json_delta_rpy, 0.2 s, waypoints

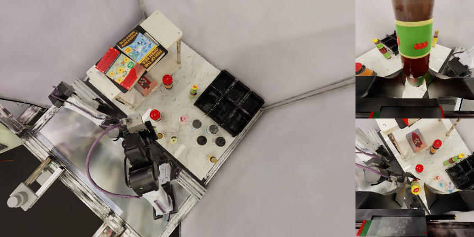R 124 -102 395, 40 65 -64, 85 -53 -1, 55. L 129 -118 227, 64 -76 -5, -77 -64 -9, 48. Camera 200 -243 1024, 9 9 -99, 64 -77 -1

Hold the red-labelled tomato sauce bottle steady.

{"right": {"position": {"x": -1.7, "y": -5.4, "z": 11.7}, "rotation": {"roll": -2.7, "pitch": 1.5, "yaw": -0.4}, "grip": 0.67}, "left": {"position": {"x": 18.2, "y": 27.8, "z": 25.5}, "rotation": {"roll": 10.0, "pitch": -8.2, "yaw": -0.8}, "grip": 0.37}}
